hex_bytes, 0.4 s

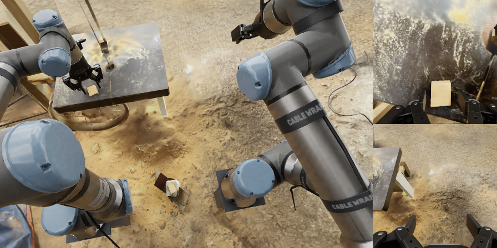R 192 530 510, -10 88 46, 98 1 18, 87. L -384 783 494, 5 99 -11, 89 1 46, 57. Camera 1455, 0 92 40, 100 0 0

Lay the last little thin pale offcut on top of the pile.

80080080080080080000C800800800800800800641
